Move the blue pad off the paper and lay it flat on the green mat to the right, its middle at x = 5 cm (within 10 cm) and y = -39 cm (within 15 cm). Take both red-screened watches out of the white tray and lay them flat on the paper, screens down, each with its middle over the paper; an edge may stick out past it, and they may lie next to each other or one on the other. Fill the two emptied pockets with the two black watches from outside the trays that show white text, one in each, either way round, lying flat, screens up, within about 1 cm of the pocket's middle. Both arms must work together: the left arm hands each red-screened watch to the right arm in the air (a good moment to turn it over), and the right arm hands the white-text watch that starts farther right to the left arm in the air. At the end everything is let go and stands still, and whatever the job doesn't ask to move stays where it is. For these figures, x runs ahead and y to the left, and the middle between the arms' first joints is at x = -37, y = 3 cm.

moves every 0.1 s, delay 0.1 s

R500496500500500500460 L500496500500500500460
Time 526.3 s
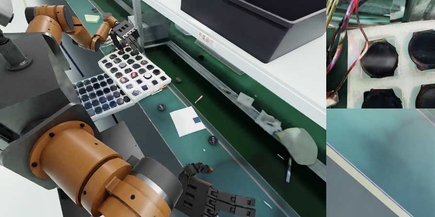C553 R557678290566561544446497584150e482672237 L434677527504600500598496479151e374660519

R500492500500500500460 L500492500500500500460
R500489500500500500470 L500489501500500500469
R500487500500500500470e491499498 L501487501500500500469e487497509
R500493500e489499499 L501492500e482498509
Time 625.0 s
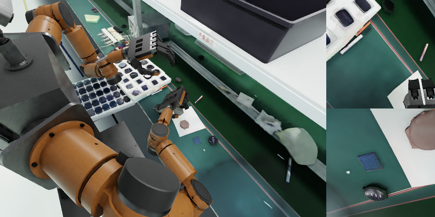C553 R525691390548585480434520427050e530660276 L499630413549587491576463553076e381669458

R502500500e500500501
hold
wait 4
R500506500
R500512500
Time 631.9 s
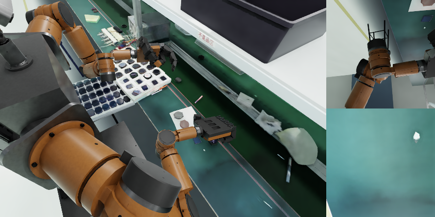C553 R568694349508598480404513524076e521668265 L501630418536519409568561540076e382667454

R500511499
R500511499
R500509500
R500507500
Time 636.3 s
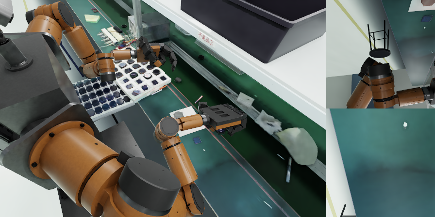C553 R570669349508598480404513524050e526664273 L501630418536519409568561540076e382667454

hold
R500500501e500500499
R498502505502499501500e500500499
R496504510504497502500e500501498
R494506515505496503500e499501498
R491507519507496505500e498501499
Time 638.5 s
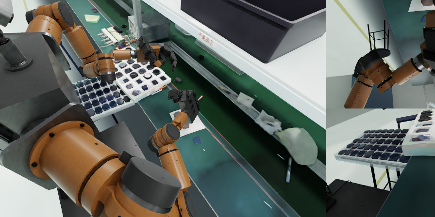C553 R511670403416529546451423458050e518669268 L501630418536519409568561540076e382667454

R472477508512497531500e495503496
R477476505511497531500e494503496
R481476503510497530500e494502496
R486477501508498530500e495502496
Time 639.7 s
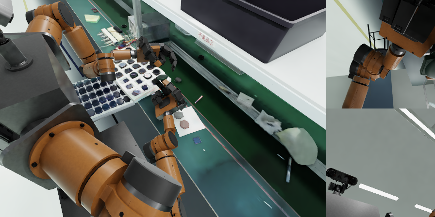C553 R499642403467410527558457431050e512671263 L501630418536519409568561540076e382667454

R508495497502498518500e497501498
R507497497501498516500e498501498
R506497498501499514500e498501499
R505499499501499510500e498501499
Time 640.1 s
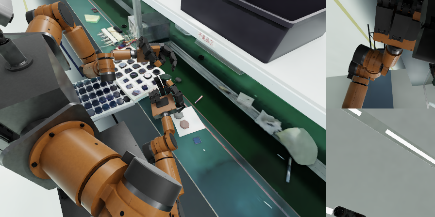C553 R502640402492403524570477432050e510672262 L501630418536519409568561540076e382667454

R503500499501499506500e499500499
R502499499501500504500e499500499
Re499500500
hold
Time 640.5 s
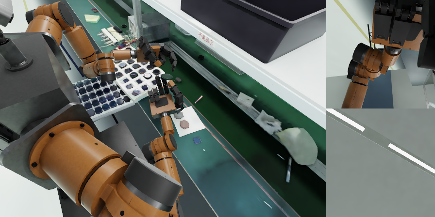C553 R503640402501403523572485432050e510672261 L501630418536519409568561540076e382667454

hold
hold
hold
hold
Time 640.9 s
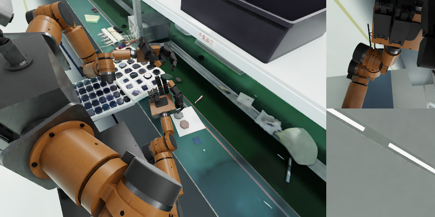C553 R503640402501403523572484432050e510672261 L501630418536519409568561540076e382667454

L501503495497500500500
L503505490495500499500
L502506491497500499500e508499514
L502506492498500499495e512499520
L503504491498501499495
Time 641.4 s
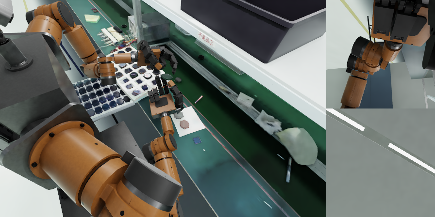C553 R503640402501403523572485432050e510672261 L502632414537513408569563536074e383667456

L502504492497500499500
L501503494e509497513
L501505495e514496518
L501503494
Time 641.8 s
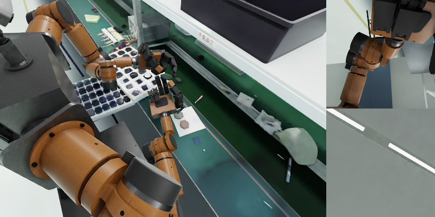C553 R503640402501403523572485432050e510672261 L503634411537509408569563534070e386667460

L501503494
L501503495
L500502496e511495512
L500502496e513494515
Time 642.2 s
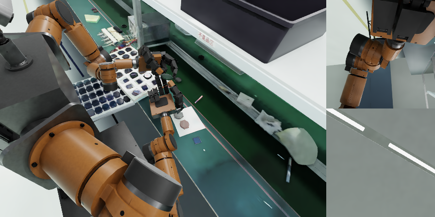C553 R503640402501403523572485432050e510672261 L504636409537510408570563534070e388666461

L501501496
L501502497
L500502497
L500501497e508496508
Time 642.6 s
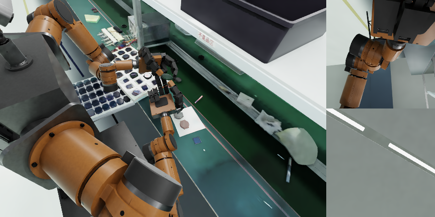C553 R503640402501403523572485432050e510672261 L504636408537510408570563534070e391664464

L501501497e510494510
L501500497
L500501498
L500501498
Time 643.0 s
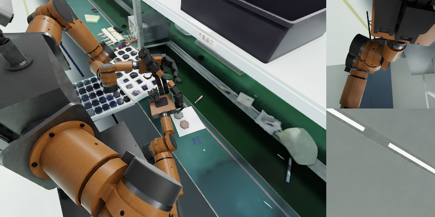C553 R503640402501403523572485432050e510672261 L504637407537510408570563534070e393663466

L500501498e506496506
L500501498e508495508
hold
L501501500500501500493
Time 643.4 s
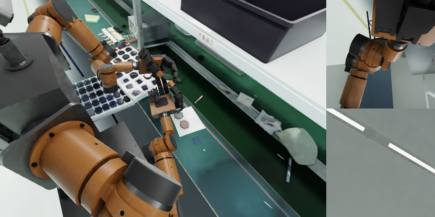C553 R503640402501403523572485432050e510672261 L504637406537510408570563534070e395662468

L502501501500500500493
L502500501
L502500500500500500494
L502501501500500500494e506496506
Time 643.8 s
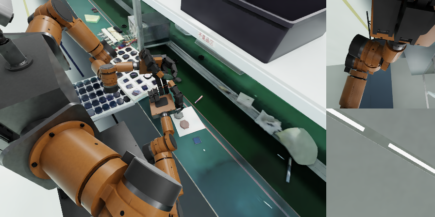C553 R503640402501403523572485432050e510672261 L505638406537510407570563534060e396661468

L501501501500500500495e506496507
L501500500
L501500500500500500492
L500500500500500500493
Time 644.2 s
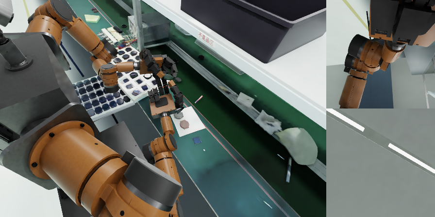C553 R503640402501403523572485432050e510672261 L505638406537510407570563534049e397660470

hold
hold
hold
hold
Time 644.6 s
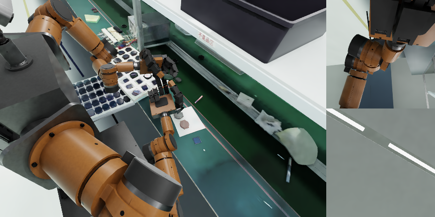C553 R503640402501403523572484432050e510672261 L505638406537510407570563534044e397660470

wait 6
R500500500500500500509
R500500500500500500509
hold
hold
hold
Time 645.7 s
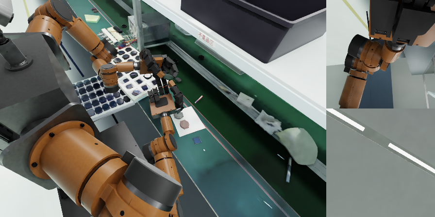C553 R503640402501403523572485432059e510672261 L505638406537510407570563534044e397660470

hold
R501501499500500500512
R501501499500500500512
R500503499
R499505499
R499505499
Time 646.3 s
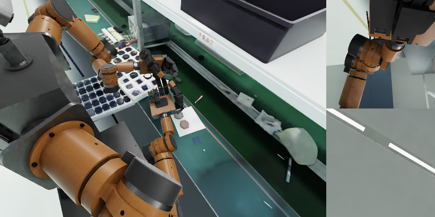C553 R503641401501403523572485432070e509672261 L505638406537510407570563534044e397660470

R499505499
R500504499
R500504499
R499504499
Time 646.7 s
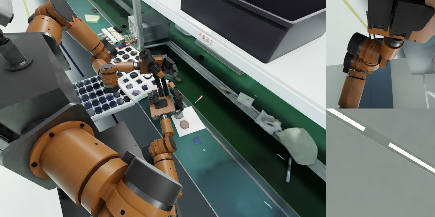C553 R503643401501403523572485432070e508672260 L505638406537510407570563534044e397660470

R499503499
R500502499
R500502499
R500503499
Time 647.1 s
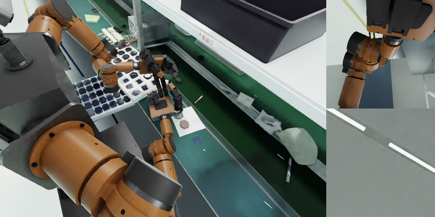C553 R502644400501403523572485432070e507673260 L505638406537510407570563534044e397660470

R500503500
R500502500
R500502499
R499503499
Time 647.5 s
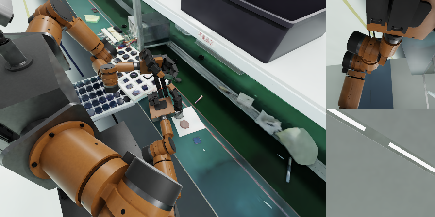C553 R502645400501403523572485432070e507673260 L505638406537510407570563534044e397660470

R499503500
R500502500
R500502499
R500502499
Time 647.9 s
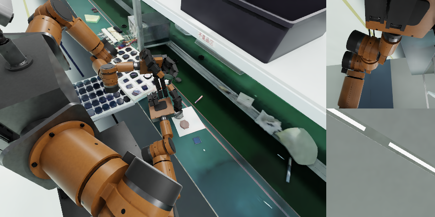C553 R502646400501403523572485432070e506673259 L505638406537510407570563534044e397660470

R500503499
R500502500
R500501500
hold
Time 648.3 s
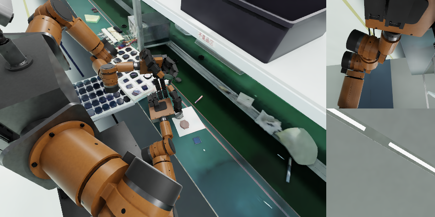C553 R502647400501403523572485432070e506673257 L505638406537510407570563534044e397660470

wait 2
R510505487e505498487
R530513458500501501500e516492458
R540516439e521485440
R529511451499500499500e518484453
R511505480e507492480
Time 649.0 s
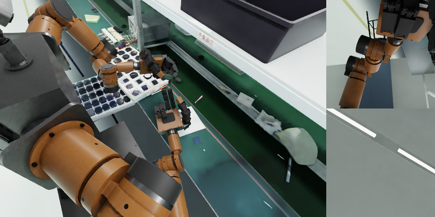C553 R514651382502403522572485432070e512669243 L505638406537510407570563534044e397660470

R501502497
hold
hold
hold
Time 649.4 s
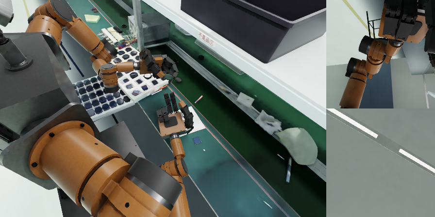C553 R515652379501403523572484432070e513668239 L505638406537510407570563534044e397660470

L500501501e500500500
L500504501502500501500e500500500
L500507502505499502500e499500498
L499509504507498503500e498501497
L498513505508498503500e497502496
L498516506510498504500e497502496
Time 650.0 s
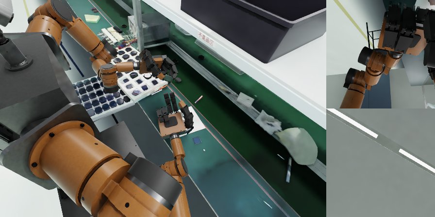C553 R515652379501403523571484432070e513668239 L505642408538520410567562541044e397661469

L497519508512497505500e497502495
L495520509513496506500e496502494
L494523511515496507500e496502493
L492524513516497508500e495503494
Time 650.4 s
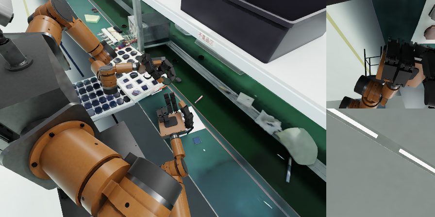C553 R515652379501403523571484432070e513668239 L503651412539541418559557557044e395662466

L490526516517497509500e495503493
L488526518517496510500e495503492
L486526519518496511500e495502491
L483526521519496512500e494502491
